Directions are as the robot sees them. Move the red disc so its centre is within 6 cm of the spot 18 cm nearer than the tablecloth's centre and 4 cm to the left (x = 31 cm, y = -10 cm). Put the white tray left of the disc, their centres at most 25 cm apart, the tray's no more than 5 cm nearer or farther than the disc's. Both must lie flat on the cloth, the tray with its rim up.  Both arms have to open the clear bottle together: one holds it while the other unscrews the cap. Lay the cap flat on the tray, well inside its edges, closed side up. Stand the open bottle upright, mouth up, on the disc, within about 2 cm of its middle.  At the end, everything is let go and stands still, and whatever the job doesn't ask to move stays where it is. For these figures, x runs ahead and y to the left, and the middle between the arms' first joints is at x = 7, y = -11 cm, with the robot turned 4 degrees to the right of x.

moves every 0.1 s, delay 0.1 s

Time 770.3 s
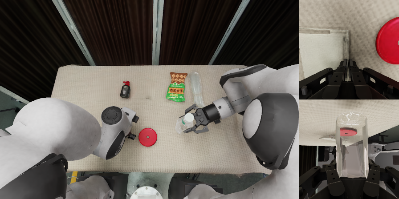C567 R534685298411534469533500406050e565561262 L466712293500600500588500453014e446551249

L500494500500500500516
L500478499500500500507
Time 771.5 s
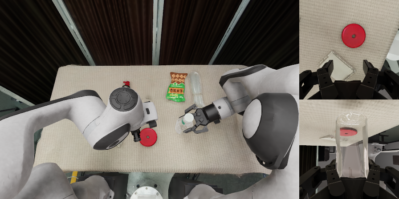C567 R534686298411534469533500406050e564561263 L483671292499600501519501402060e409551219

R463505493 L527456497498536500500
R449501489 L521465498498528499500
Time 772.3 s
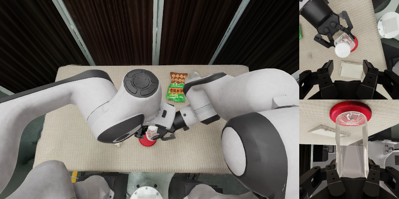C567 R494688290411534468534500406050e552558258 L494652291499600500468500405060e403553221

R492504499 L502502499
R500503500 L502501499
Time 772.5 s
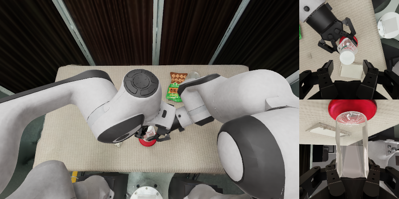C567 R492688290411534468534500406050e551558259 L494652291499600500468500405060e403553221

hold
hold
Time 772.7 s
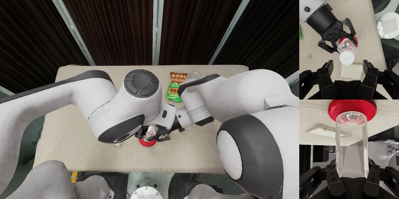C567 R492689290411534469533500406050e551559259 L494653291500600500467500405060e404553221

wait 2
R499503501 L501507501
R499505501 L501514501
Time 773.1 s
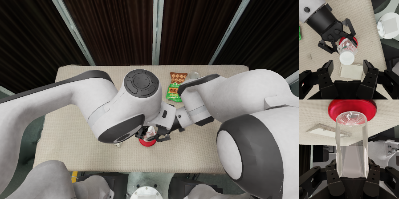C567 R492689290411534469533500406050e551559259 L494653291500600500467500405060e404553221

R500505500 L501522501
R500503500 L501523501
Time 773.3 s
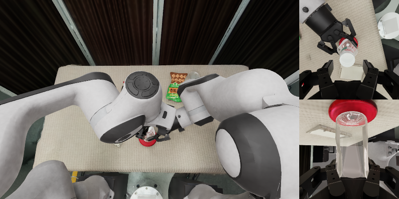C567 R492690290411534469533500406050e551559260 L495656291500600500467499405060e406552222

L501516501500501500460
L500509501500501500460
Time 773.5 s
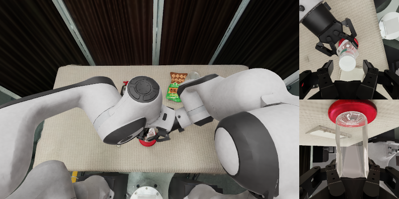C567 R492690290411534469533500406050e551559260 L495661291500600499467499406058e408551223

L500502501501500500460
L499501500500500500460
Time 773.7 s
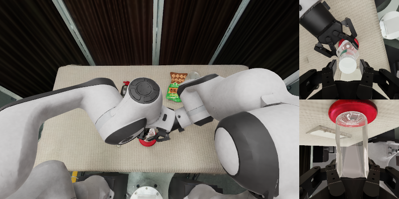C567 R492690290411534469533500406050e551559260 L495662291500600499467499406043e409551224

L499501500500500500463
L499501500500500500466
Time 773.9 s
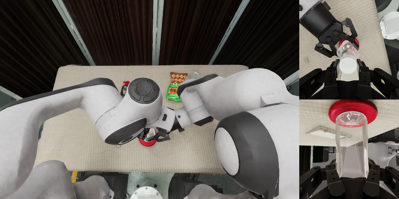C567 R492690290411534469533500406050e551559260 L495662291500600500467500406034e409551224

L499501500500499500466
L499501500500498500466
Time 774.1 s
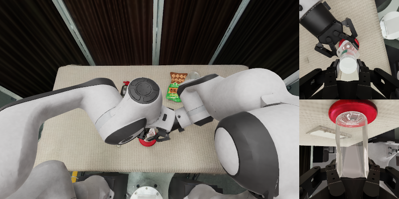C567 R492690290411534469533500406050e551559260 L495662291500600500467500406034e409551224

L499500500500489500490
L499500500500481500490
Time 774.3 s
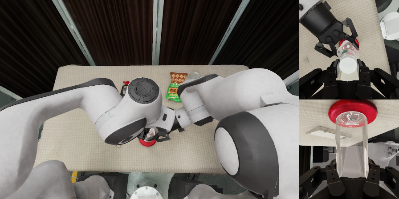C567 R492690290411534469533500406050e551559260 L495662291500600499473499404034e409551223

L499500500501468501490
L500500499500456501490
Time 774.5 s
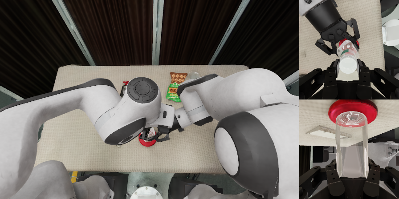C567 R492690290411534468533500406050e551559260 L495662291501600499489499401034e410550222

L500500499500451501490
L500500499500449500490
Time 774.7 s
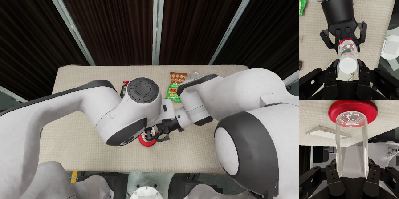C567 R492690290411534468533500406050e551559260 L495662291500600499524499403034e412550220

L500500499501448501490
L500500499500448501490
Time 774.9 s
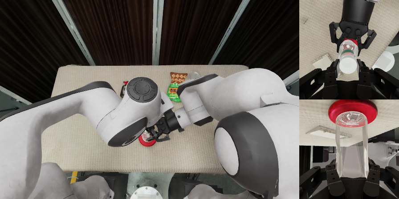C567 R492690290411534469533500406050e551559260 L495662291501600500559499420034e415550218

L500498498500448501490
L500497498500448501490
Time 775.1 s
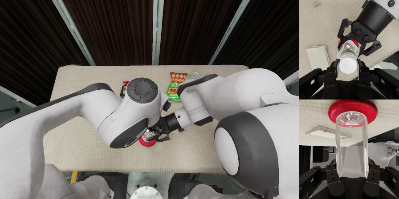C567 R492690290411534469533500406050e551559260 L495662292501600499591499458034e418550215

L500496498500450501490
L500496497500451501490
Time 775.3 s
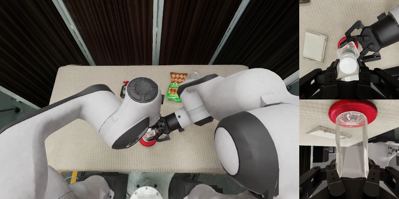C567 R492690290411534469533500406050e551559260 L495662292501600500599499486034e419550213

L500498497500463501490
L500498498500474501490
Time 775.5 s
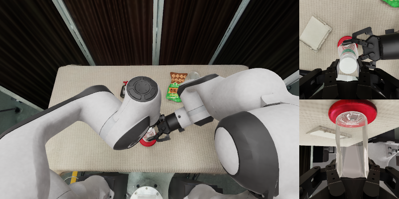C567 R492690290411534469533500406050e551559260 L495661292500600500598500520034e421550210

L500494498500485500490
L500490498500495500490
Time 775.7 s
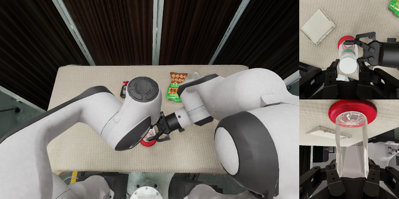C567 R492690290411534469533500406050e551559260 L495661292500600500594500535034e422550209

L501481497
L501477498
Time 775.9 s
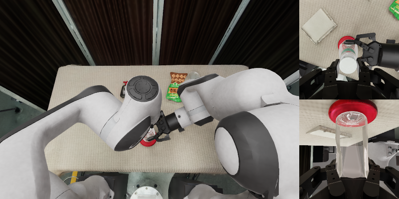C567 R492690290411534469533500406050e551559260 L495659291500600500593500538034e422550208

L501483500
L499493499
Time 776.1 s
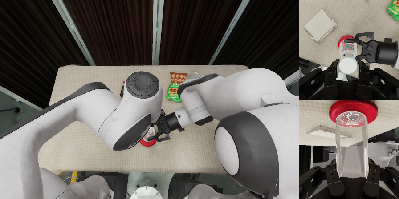C567 R492690290411534469533500406050e551559260 L495654291500600500593500538034e421551206

hold
hold
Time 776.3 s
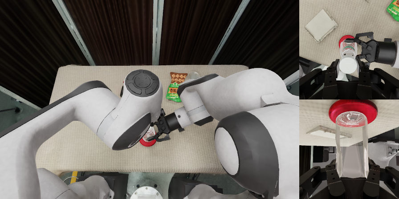C567 R492690290411534469533500406050e551559260 L494654291500600500593500538034e420551206

L501498500
L501498500
hold
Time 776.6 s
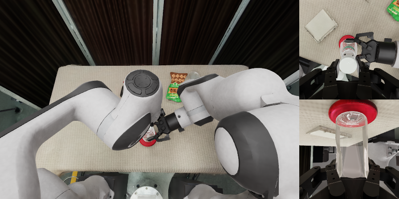C567 R492690290411534469533500406050e551559260 L495653291500600500593500538034e420551205

hold
hold
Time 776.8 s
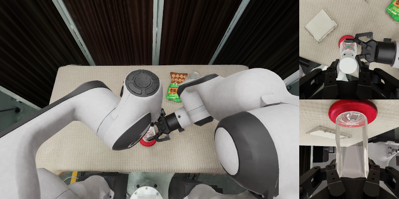C567 R492690290411534469533500406050e551559260 L495653291500600500593500538034e420551205

hold
L495500501
L490500502
R500500500500500500535 L469500508
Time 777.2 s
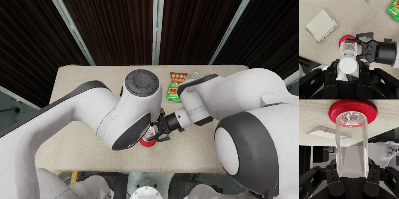C567 R492690290411534469533500406050e551559260 L493653291500600500592500538034e420551204

R500501500500500500535 L452500512
R500500500500500500535 L436503515
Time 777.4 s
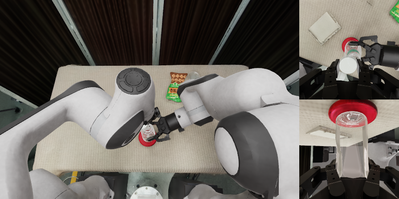C567 R492690290411534469533500406054e551559260 L487653293500600500592500538034e419552202

R500500500500500500527 L434506515
R500500500500500500518 L440525514
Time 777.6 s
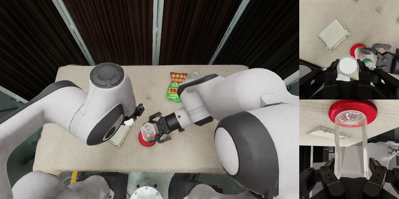C567 R492690290411534469533500406076e551559260 L470654297500600500592500538034e417555196

R501500500500500500509 L446541514
R508496503 L468556509
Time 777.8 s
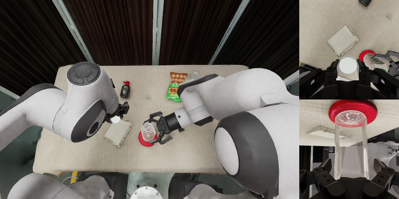C567 R492690290411534469533500406085e551559260 L458662299500600500592500538034e418555197

R515493505 L485558506
R529485510 L499557504
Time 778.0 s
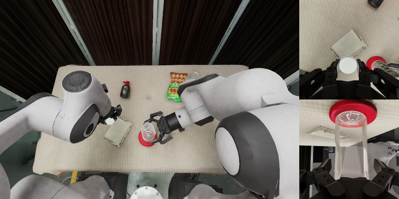C567 R494690290411534469533500406085e552559260 L454671300500600500592500538034e420553201

R537480513 L499558503
R540479514 L499558503
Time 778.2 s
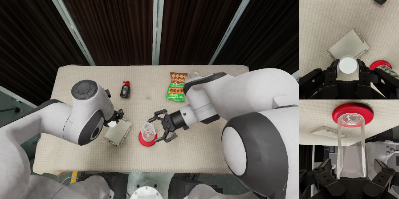C567 R500687293411534469533500406085e554558258 L454683300500600500592500538034e425549212

R538480513 L500558502
R526487508 L501550502
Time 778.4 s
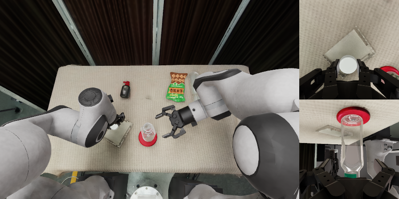C567 R510681296411534469533500405085e558556256 L454698300500600500592500538034e432548231

R517491505 L501542502
R506497501 L501527503
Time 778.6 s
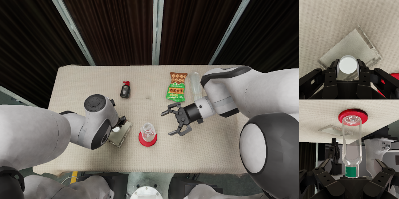C567 R513680298411534469533500406085e559556255 L454705300500600500592500538034e436549242

R502499500 L501519502
L501510502
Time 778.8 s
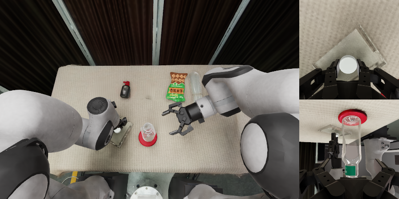C567 R514679298411534469533500406085e559556255 L454710301500600500592500538034e440551250

L501507501
L499503501
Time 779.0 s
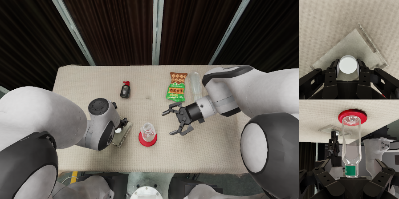C567 R514679298411534469533500406085e559556255 L454712301500600500592500538034e441552252

hold
hold
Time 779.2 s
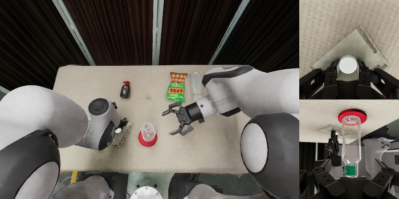C567 R514679298411534469533500406085e559556255 L454713301500600500592500538034e441552253

hold
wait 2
L500501500500500500519
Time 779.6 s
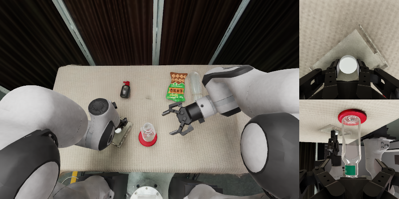C567 R514679298411534469533500406085e560556255 L454713301500600500593500538034e441552253

L500501501500500500519
L500500501500500500519
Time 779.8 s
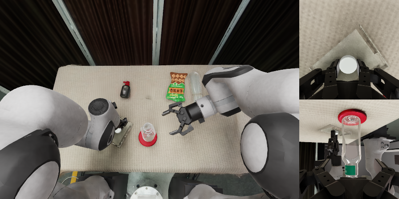C567 R514679298411534469533500406085e560556255 L454713301500600500593500538041e442552253

L500500500500500500512
L500487500
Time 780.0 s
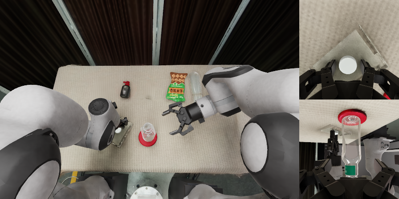C567 R514679298411534469533500406085e560556255 L454713301500600500593500538052e441552253

L500475500
L502457505
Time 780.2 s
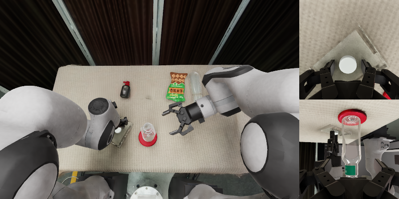C567 R514679298411534469533500406085e560556255 L454710301500600500593500538053e440551250

L502449507
L502453510
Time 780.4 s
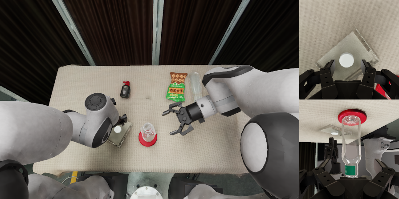C567 R514679298411534469533500406085e560556255 L455701303500600500593499538053e434548238

L502461509
L502481504
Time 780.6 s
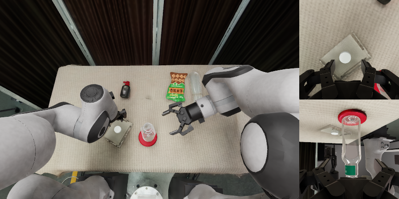C567 R514679298411534469533500406085e560556255 L455691305501600500593499538053e430547227

L501493501
hold
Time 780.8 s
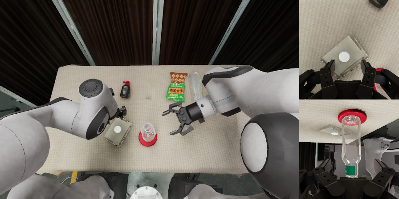C567 R514679298411534469533500406085e560556255 L455688306500600500593500538053e428547224

hold
hold
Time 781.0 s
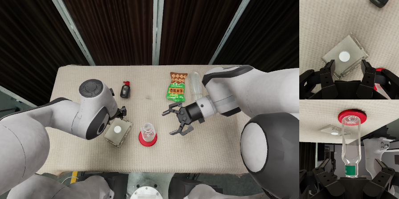C567 R514679298411534469533500406085e560556255 L455688306500600500593500538053e428547224

hold
hold
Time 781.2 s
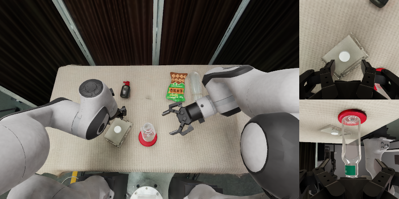C567 R514679298411534469533500406085e560556255 L455688306500600500593500538053e428547224

hold
hold
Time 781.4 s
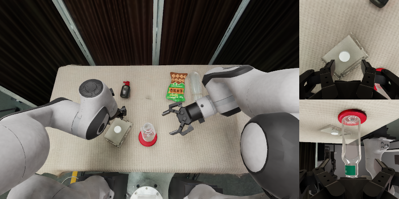C567 R514679298411534469533500406085e560556255 L455688306500600500593500538053e428547224

hold
hold
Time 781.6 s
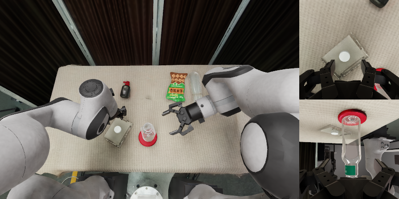C567 R514679298411534469533500406085e560556255 L455688306500600500593500538053e428547224

hold
hold
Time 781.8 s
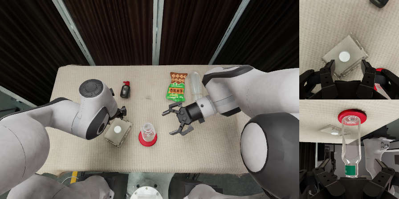C567 R514679298411534469533500406085e560556255 L455688306500600500593500538053e428547224

hold
hold
